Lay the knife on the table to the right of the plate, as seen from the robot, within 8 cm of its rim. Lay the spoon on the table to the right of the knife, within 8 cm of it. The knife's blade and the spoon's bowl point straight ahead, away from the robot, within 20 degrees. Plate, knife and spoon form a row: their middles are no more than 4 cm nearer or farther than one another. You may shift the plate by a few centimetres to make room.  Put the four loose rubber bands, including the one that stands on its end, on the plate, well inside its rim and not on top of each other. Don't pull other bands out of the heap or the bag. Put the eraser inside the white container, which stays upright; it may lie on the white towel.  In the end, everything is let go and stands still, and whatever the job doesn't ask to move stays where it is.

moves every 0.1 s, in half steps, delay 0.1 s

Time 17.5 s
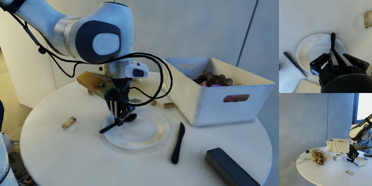C526 R485585361500600501430500571010e414467280

R502464500500498500490
R502444500
R513432493498494500490
R521428484498492502490
R544438472498486502490
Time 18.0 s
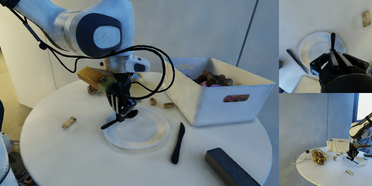C526 R487580361502600501429500571010e413467279

R563450464498482504490
R578466457498480504490
R586478456499480506490
R588486458497478506491
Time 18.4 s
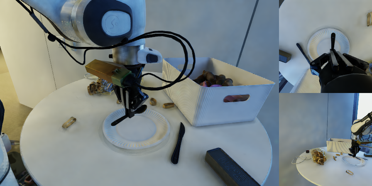C526 R496574357503600502425501567010e414468278

R571492467495482507491
R573494469495482507491
R580494470495480507491
R589494468497478506491
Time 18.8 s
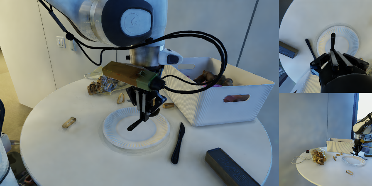C526 R507573352503600502421501561010e418466281

R578494471497482506491
R582496470496482504491
R584496470496480504491
R591494467498478504491
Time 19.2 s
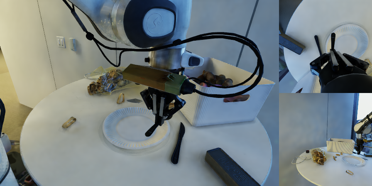C526 R519573347502600501417501556010e424465286

R578494475498482504491
R580500476500482504491
R583504480500480504491
R581506482503482506491
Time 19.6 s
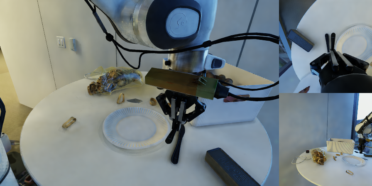C526 R530573341502600499413502549010e430465291

R575518487503484506491
R566526494502484504491
R548522502502488504491
R531526507504490504491
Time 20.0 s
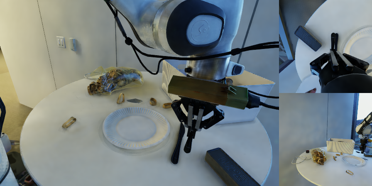C526 R540576337501600499410502543010e436465296

R519524512504492504491
R513524513506492501491
R511520511506494501491
R509518511506494501491
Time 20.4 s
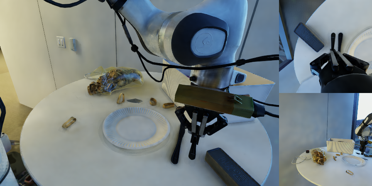C526 R542581337501600498409502541010e440465301

R505518510506494501491
R503516510506494501491
R501518510506496503491
R499514510508496503491
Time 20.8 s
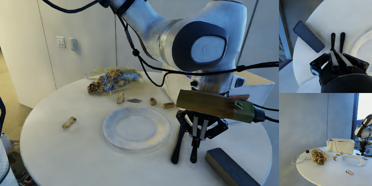C526 R543584336501600497408502540010e442466303

R499510510508496503491
R499504510508496501491
R499500510508496501491
R499498510506496501491
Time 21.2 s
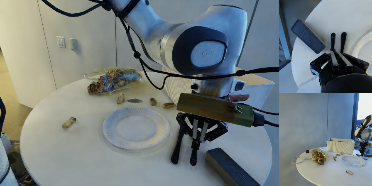C526 R543586336501600497408502540010e443466304

R497498510506496501491
R497498510506496501491
R499498508
R499498506
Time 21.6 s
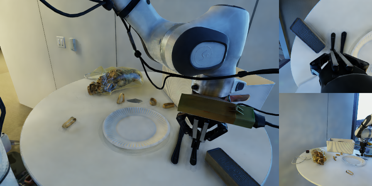C526 R543586337500600500408500539009e443466304

R498498504
hold
hold
hold
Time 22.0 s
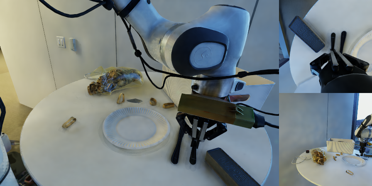C526 R543586338500600501408500538009e443466304

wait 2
R500498500500502500514
R500498500500502500512
R500468498500496500512
R500440498500490500500
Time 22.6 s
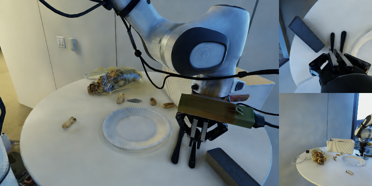C526 R543585338500600501408500538020e443466303

R505424489500478500540
R506416479498468502540
R511428463496462502540
R517442448494460503540
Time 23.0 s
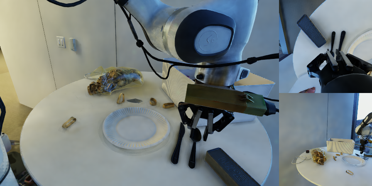C526 R545577338501600504404500529038e441466300

R522460438492458503534
R528472433490458503525
R530482431490458503516
R534488429490458503507
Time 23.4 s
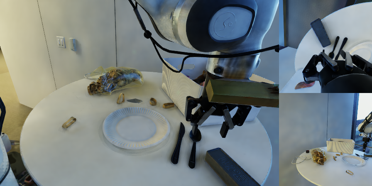C526 R549571332501600505400501509073e440465298

R535496428490458503500
R537504428490460503500
R536516434490460505500
R537526440490460505500
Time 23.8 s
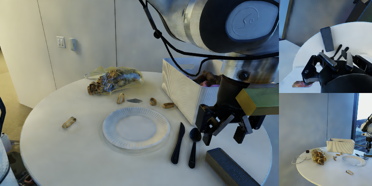C526 R553571322502600504401503488076e441466298

R530542457492464505500
R525552470492470505500
R522544482494480503500
R519544488494488501500
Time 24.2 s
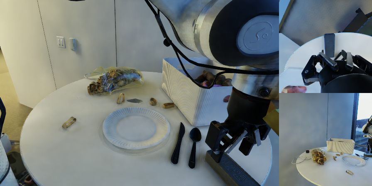C526 R555576317500600502404501471076e444466301

R517540492496494500500
R513536493
R509534491
R507532491
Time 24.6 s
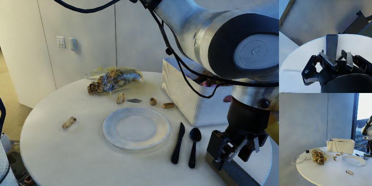C526 R557581316500600501405500468076e448467304

R505530491
R505530491
R503530494
R503528494
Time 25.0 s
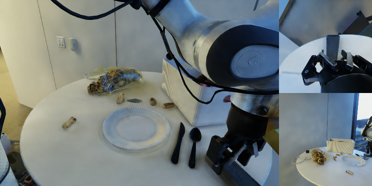C526 R557584316500600501405500468076e449468306

R503522494
R503516494
R503510494
R503508494
